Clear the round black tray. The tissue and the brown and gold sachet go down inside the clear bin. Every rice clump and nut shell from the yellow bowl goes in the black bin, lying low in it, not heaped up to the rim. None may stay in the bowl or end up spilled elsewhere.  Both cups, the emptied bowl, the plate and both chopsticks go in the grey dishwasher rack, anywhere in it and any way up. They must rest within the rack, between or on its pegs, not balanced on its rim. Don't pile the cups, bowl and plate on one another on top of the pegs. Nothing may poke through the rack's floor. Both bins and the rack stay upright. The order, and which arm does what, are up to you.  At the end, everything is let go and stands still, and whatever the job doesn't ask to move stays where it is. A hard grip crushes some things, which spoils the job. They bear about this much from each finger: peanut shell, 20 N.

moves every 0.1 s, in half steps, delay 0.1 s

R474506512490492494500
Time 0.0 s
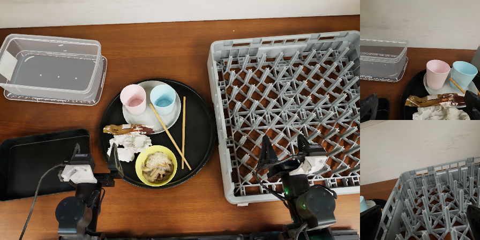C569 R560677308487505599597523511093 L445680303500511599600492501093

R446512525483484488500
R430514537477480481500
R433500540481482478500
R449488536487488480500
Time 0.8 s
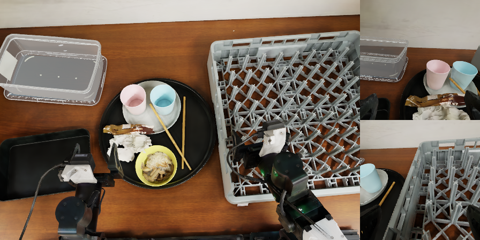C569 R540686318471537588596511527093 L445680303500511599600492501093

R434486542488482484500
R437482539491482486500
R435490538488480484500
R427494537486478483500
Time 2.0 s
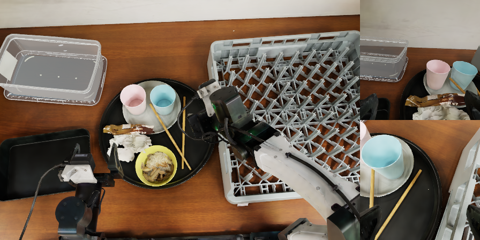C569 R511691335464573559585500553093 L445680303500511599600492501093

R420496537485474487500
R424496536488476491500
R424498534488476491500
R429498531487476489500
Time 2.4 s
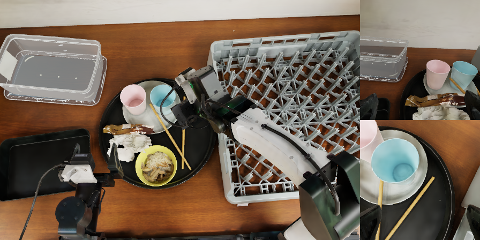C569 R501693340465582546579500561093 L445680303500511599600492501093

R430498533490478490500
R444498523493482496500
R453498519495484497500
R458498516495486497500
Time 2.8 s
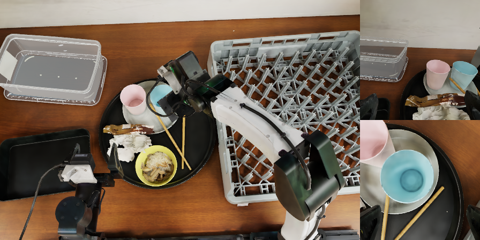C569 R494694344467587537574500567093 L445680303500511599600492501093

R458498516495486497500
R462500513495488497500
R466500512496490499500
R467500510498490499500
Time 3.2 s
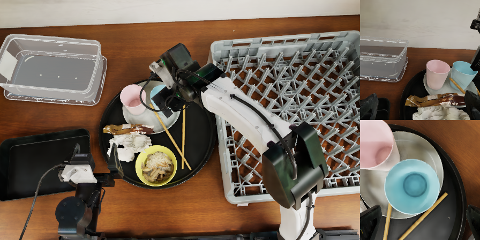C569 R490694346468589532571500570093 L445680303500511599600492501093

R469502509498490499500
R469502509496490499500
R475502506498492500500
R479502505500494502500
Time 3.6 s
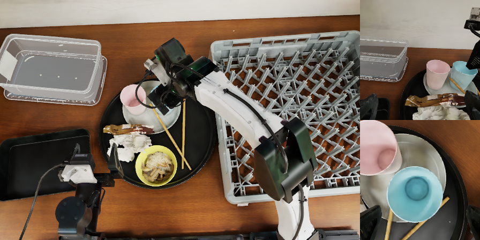C569 R488694348469590529569501572093 L445680303500511599600492501093

R484500500500494502500
R484500500
R484500502
R484500502
R487500499
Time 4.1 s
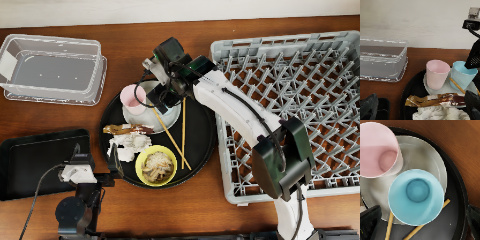C569 R486694348468590529568501573093 L445680303500511599600492501093

R492502500
hold
hold
hold
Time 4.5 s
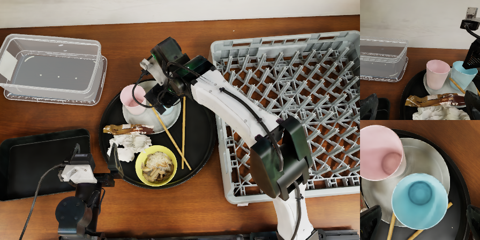C569 R485694348467590528567502574093 L445680303500511599600492501093

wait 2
R499514494
R495530489500498498500
R494542491
R496552493
R500552498
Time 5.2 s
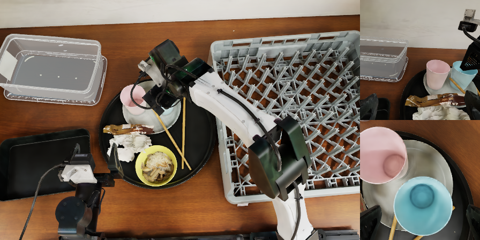C569 R483697348466589529566501575093 L445680303500511599600492501093

R503544497
R503538497
R501532498
R500532500
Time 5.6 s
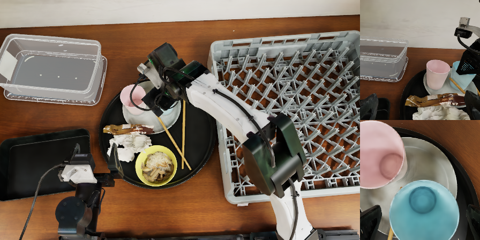C569 R482701349466590528566501575093 L445680303500511599600492501093

R498532500
R497530503
R497522505
R497512505
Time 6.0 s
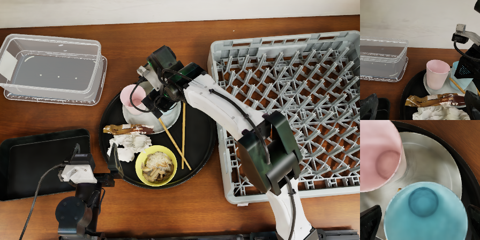C569 R482705348467591527566502575093 L445680303500511599600492501093

R497504505
R497500505
R497498505
R497500505
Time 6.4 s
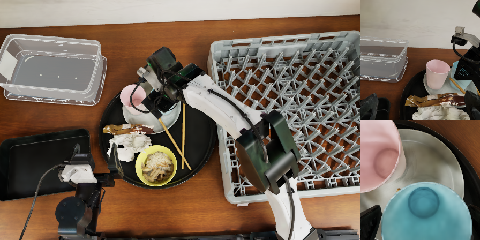C569 R482706349467591527566502575093 L445680303500511599600492501093

hold
hold
hold
hold
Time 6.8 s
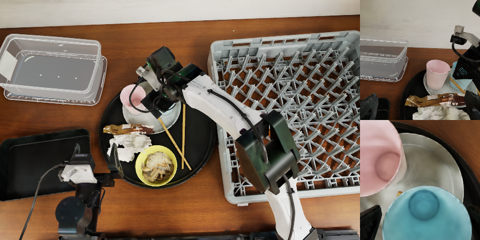C569 R481705349467590528566501575093 L445680303500511599600492501093

hold
hold
hold
R504502499
hold
R502502500
R502502500
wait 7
R501502498500500500495
R501502498500500500495
R501502498498500500492
R502500500500500500492
R500500500500500502492
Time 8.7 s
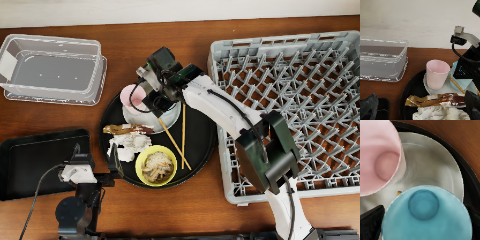C569 R482706349467590527566501575082 L445680303500511599600492501093

R500500500500500502492
R500498500500500502492
R500494500500500502492
R500494502500500502492
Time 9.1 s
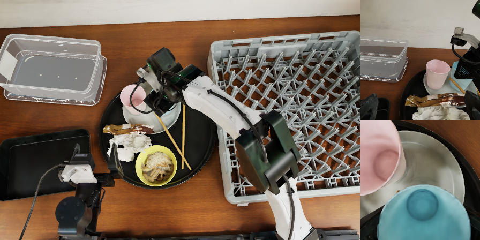C569 R482706349467590527566501575075 L445680303500511599600492501093

R500496502500500500495
R500496502500502500495
R500494502500502500506
R500496502
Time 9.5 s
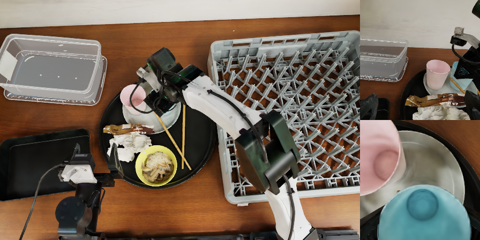C569 R482706349467590527566501575075 L445680303500511599600492501093

R500494502
R500494502
R499494502
R498494500
R499494502
R499496502
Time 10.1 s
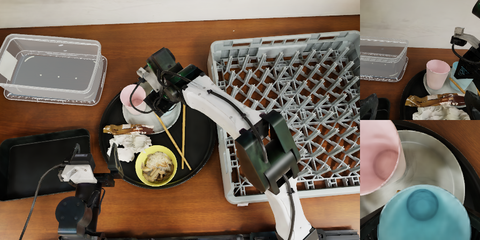C569 R482706349468591527567502574075 L445680303500511599600492501093

R497494503
R497496503
R497496503
hold
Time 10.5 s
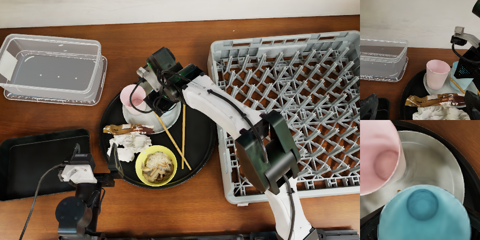C569 R482706349467591527567502574075 L445680303500511599600492501093

hold
R497478505 L501506504494510508500
R495456505 L499512506489518515500
R499436506 L505516513483532522500
R505432503503500503500 L518508516482544529500
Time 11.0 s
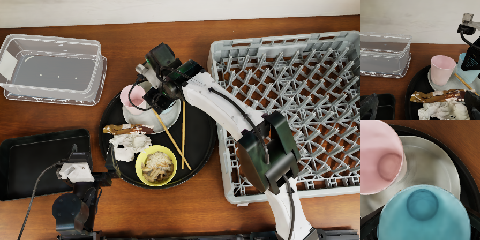C569 R481700349468591527567502574075 L442685304500519598600496501093

R523430503507504503500 L529500520484552530492
R536418506512506506500 L532484521489556533492
R554404512516512509500 L528480522493554532490
R572398518519516510500 L521478522497550533493
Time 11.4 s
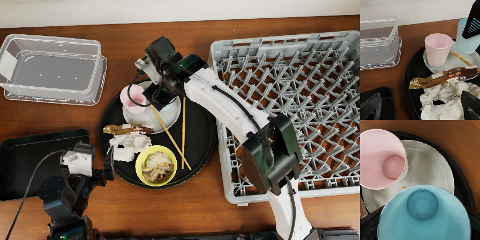C569 R484692350467590529568501573075 L443690306517536592598505480082

R571422514516516509500 L517476519500542529500
R571442514516516507500 L513478520500538527493
R575452512515516505500 L507478523500538527493
R568458509513514505500 L503478524501534524500
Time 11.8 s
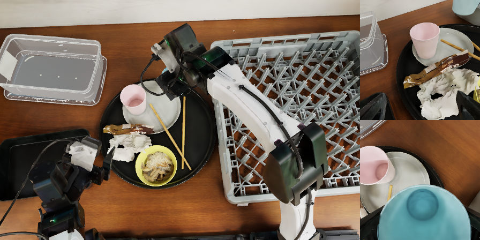C569 R494682353466586539574499567075 L445693308529546584592512462073

R575450512516516507500 L501478524502534526493
R579446513518518508500 L501480524500536527493
R574454508516516507500 L500478525501532524500
R578458511516518507500 L498480527504532526493
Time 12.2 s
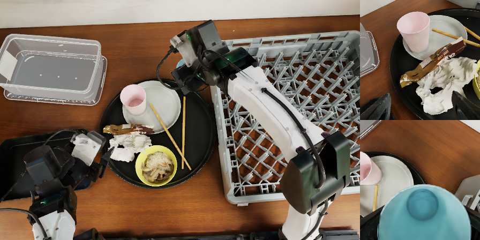C569 R505676356466581548580497560075 L445695310536557574584516448066

R582464510518520506500 L500484527502534526493
R578470507515518505500 L498482529501532524500
R583474505515518505500 L499484531501534524494
R586476507518518508500 L497488531500534525494
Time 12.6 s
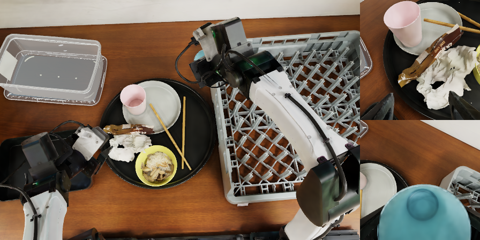C569 R516671359468575558585495552075 L445697311540565565574518435057

R580482502516518507500 L497490530500530525500
R580486502514518507500 L495492530500532525495
R581490504516518509500 L495492530498532525495
R575494503514516507500 L495492530499530523500
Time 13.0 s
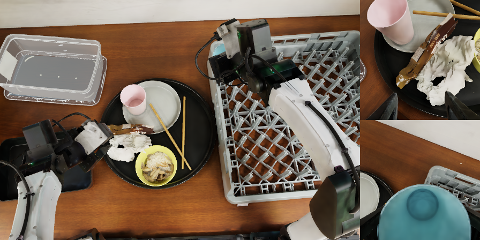C569 R529669362473568568590494542075 L444699313543573553562519424049

R578500500514516507500 L495494532500530525500
R577502503516516509500 L495498532498532525500
R569504498512514509500 L493496530497530523500
R572508500512514509500 L493498530497530523500
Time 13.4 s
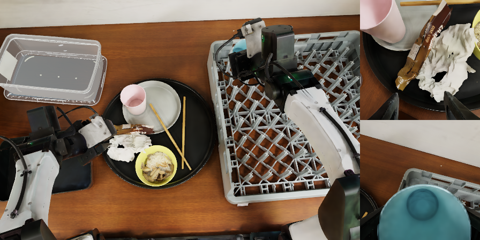C569 R543670366478561576595494532075 L444701315542581541548519414049

R572508502515516511500 L493498532495532524500
R566506499514514509500 L495500532497528521500
R569512496512514509500 L493502532497530521500
R570512500516514509500 L493502530493530522500
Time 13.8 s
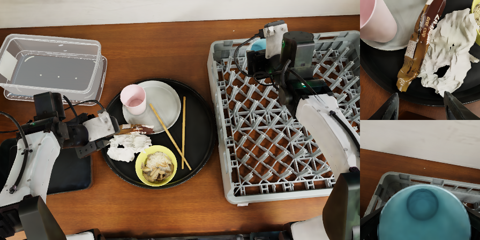C569 R554672369484553583597496522075 L444702317538588529534516407049

R563512498514512509500 L493500530494528520500
R558526495510512508500 L493502532495530522500
R550536495508510508500 L493504530495530522500
R544542494506508507500 L495504530494528520500
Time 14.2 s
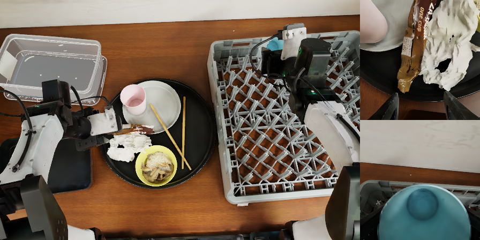C569 R565673371489543589599497513075 L443704319533593517519512403049

R531558493499506506500 L494504528496526517500
R521566493497504505500 L494502526495524515500
R515566493495502505500 L496502526495522515500
R512558491495502505500 L496502526497520513500
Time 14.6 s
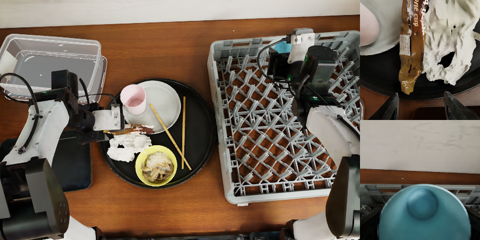C569 R569678372492540591600499510075 L443706321526596509507507400049

R512550489 L497500523498516511500
R506544490 L497500523498516509500
R504544493 L498500525498516509500
R503544493 L498502527498518509500
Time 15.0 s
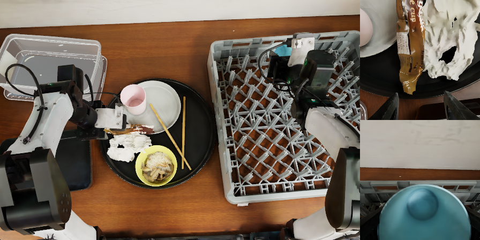C569 R570681372492540591600500509075 L442707323521598504500504400049

R503544493 L500502525496518509500
R502540491 L499500523498514509500
R502536489 L501498520501510506500
R502530489 L500496516502506501500
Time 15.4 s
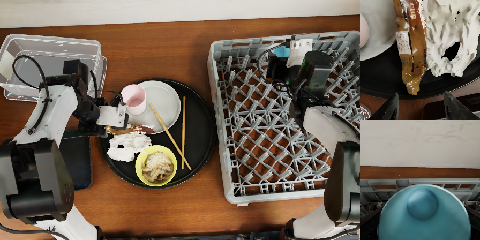C569 R570683373492540591600500509075 L442708324517599500494501400049

R503528487 L502496516
R503526487 L502496516
R503526487 L502496516
R503526487 L503496512
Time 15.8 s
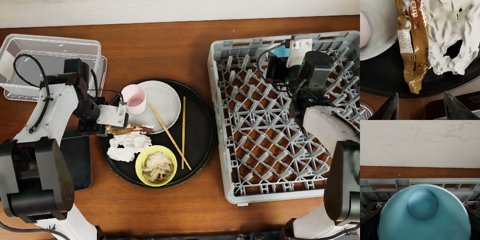C569 R571684373492540591600500509075 L442707325517599500493501400049

R502522489 L503498505
R501512494 L503500503
R500504498
hold
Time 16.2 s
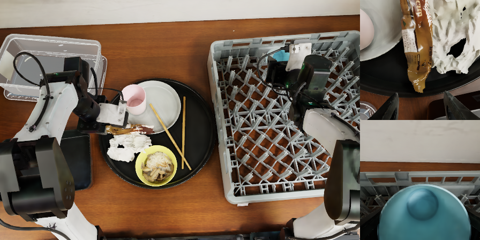C569 R571687372491542590600501509075 L442707326517599500492501400049

hold
hold
R500502500500500500519 L498512499
R500502500500500500519 L493526496
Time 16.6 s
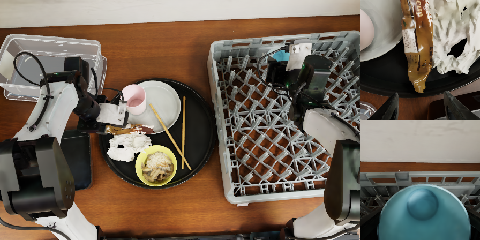C569 R571686372491541591600501509083 L442707326517599500492501400049

R500504498500500500511 L490540494
R500504498 L490552490496498499500
L490544482492496500500
L496540481492496500500
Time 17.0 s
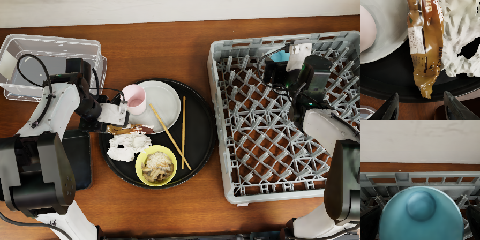C569 R571687372491541591600501509093 L442712328517599501491503400049

L502536481496496499500
L504538481496496499500
L505536478492496500500
L506532482492496500500
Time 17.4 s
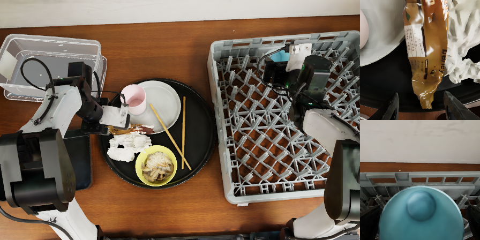C569 R571687372491541591600501509093 L442715328517599502491503400049

L507530486494496499500
L509530486494496499500
L509530486494496499500
L509528484494494499500
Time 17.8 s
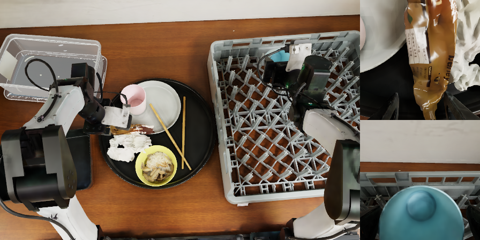C569 R571687372491541591600501509093 L443718329517599502490503401049

L504522481494494499500
L501518479494494499500
L500516482494496499500
L500516482494496499500
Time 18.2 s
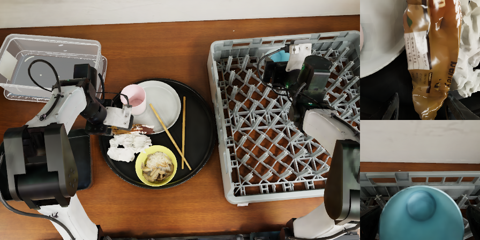C569 R571687372491541591600501509093 L443719329517599501490503400049

L500516482494496499500
L501512485496496501500
L500506492
L499502496
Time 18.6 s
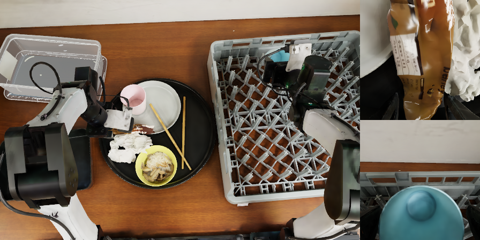C569 R571687372491541591600501509093 L444721326517598499492501400049

hold
L500498500500500500495
L498498500500500500495
L498498500500500500494
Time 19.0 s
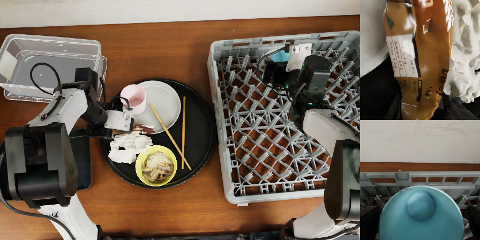C569 R571687372491541591600501509093 L444721326517598499493500400045

L498498500500500500494
L498498500500500500494
L498498500500500500494
L500498500500500500494
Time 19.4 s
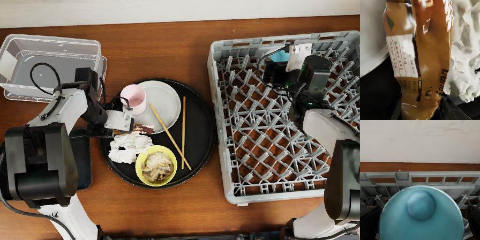C569 R571687372491541591600501509093 L444721326517598499493500400036

L500498502502500500494
L500498502502500500494
L500498500500500500494
L500498500500500500494
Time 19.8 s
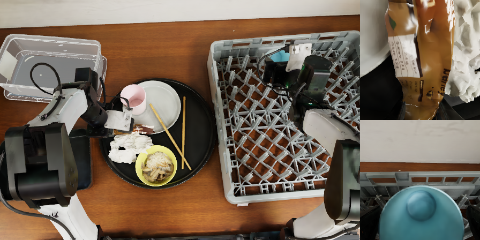C569 R571687372491541591600501509093 L444721326517598499493500400028

L500498502500500500494
L500498502502500500494
L500498502502500500494
L500498500500500500507
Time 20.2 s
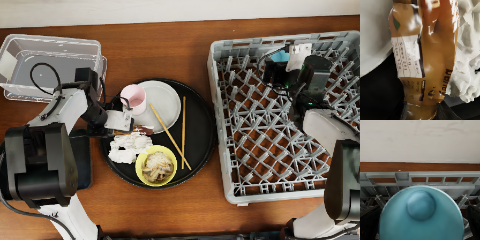C569 R571687372491541591600501509093 L444721326517598499493500400026

hold
hold
hold
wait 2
R501474494 L500470508
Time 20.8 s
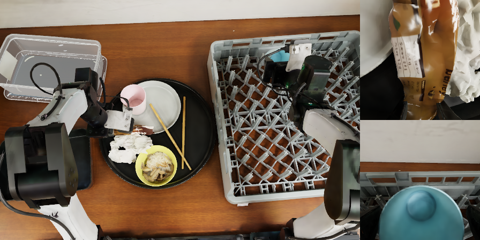C569 R571687372491541591600501509093 L444721326517598499493500400026

R503450485 L501444512
R477426472498496499500 L499412523506500501500
R455390467505492495500 L497390531513500501500
R433390475509486494500 L488384538517500502500
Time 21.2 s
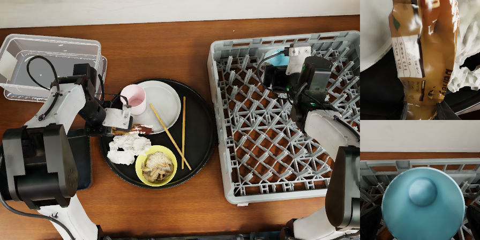C569 R569686366490551586599502510093 L443712325517598494492495400026

R414410483508484492500 L480390546521498501500
R417434486504484491500 L475404543519498502500
R419448488502486491500 L462418548521498503500
R422444493502486491500 L449424557526498504500
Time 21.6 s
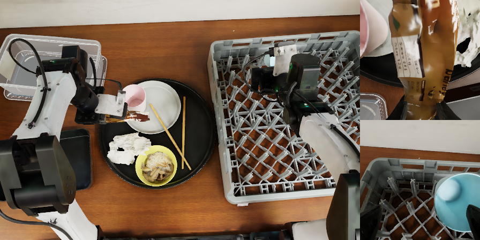C569 R555683361483555582598501520093 L441698330517599500494501400026

R419440494504486491500 L443428563528498506500
R445438500509490494500 L457450543519500504500
R445446500509490494500 L455464543517500504500
R438454498504490493500 L448472549517500504500
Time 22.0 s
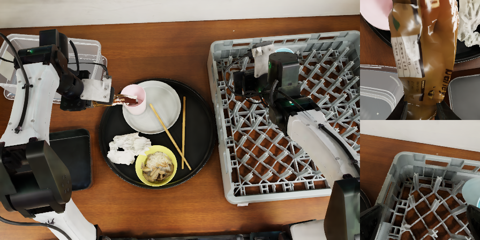C569 R544682359478559578596499527093 L434689338515598513496513401026

R419456494501486494500 L434470562522498505500
R438458500503490495500 L451486546513500505500
R443470503501492496500 L452490550515500505500
R436484498497492495500 L448490559519500504500
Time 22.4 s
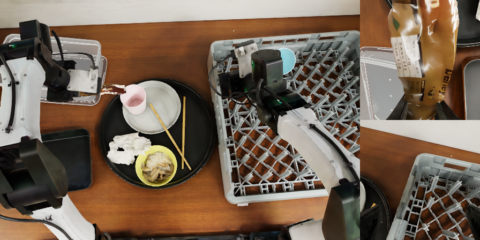C569 R534679357474562574594497535093 L426685345512597521498522402026

R419490494495488495500 L434484569524498505500
R440482499499490496500 L450490549515500503500
R441480501499492496500 L452490550515500503500
R434484499497490497500 L448488559519500504500
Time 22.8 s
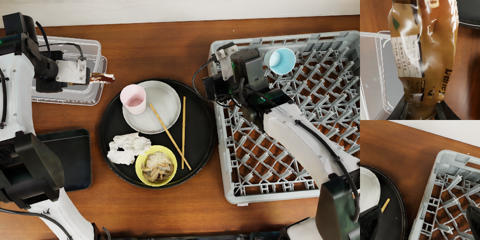C569 R524682355471567569591497541093 L418683352509595531499531405026

R415488495497486495500 L436486570524498505500
R438486498499490496500 L452492548517500502500
R440488499499492496500 L452494548517500502500
R434490499497490497500 L446494558519500504500
